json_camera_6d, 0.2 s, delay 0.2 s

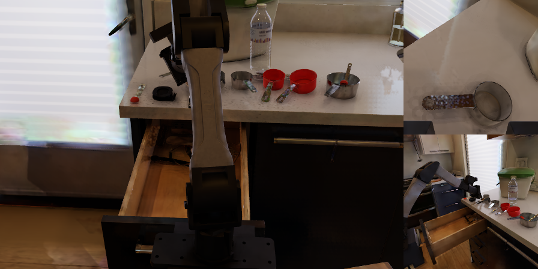R -47 -149 1267, -20 -1 98, 86 -48 17, 20. Camera 553, 0 -86 -52
{"arm": {"position": [-0.047, -0.149, 1.267], "rotation": [-0.469, -0.877, -0.104, 0.860, -0.480, 0.172], "gripper": 0.020}}

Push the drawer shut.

{"arm": {"position": [-0.047, -0.180, 1.248], "rotation": [-0.462, -0.873, -0.154, 0.863, -0.483, 0.148], "gripper": 0.020}}
